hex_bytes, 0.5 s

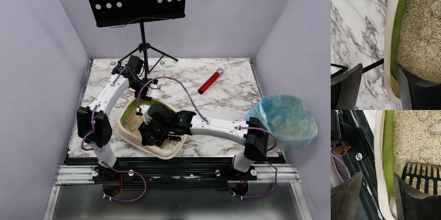R -92 782 289, -74 67 6, 39 36 85, 53. L -84 778 533, 58 81 12, -34 37 -86, 56. Camera 950, 0 88 48, 100 0 0

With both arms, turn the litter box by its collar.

7D17F292B8017FB8065CF78A80F8BB7FA80F80754B
